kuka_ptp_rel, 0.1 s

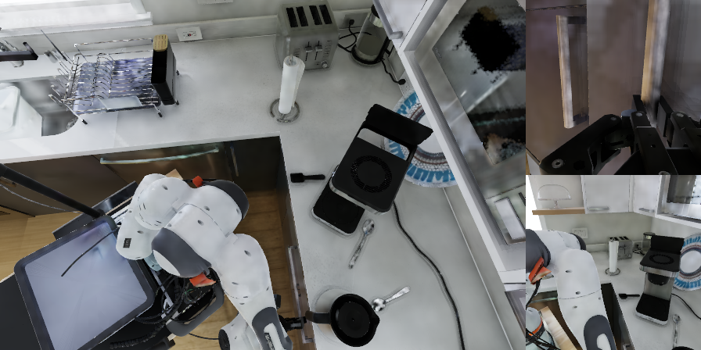R joints -48 33 -30 -131 116 130 -56, 195 -540 -78, 63 -37 -68, 59 -35 73, 16. Camera 149 -369 1008, 24 32 -92, 79 -61 0

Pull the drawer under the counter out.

PTP_REL {A1 -1.02, A2 -0.56, A3 -1.17, A4 -1.63, A5 -1.29, A6 -1.27, A7 -1.30}
GRIP(0.0)
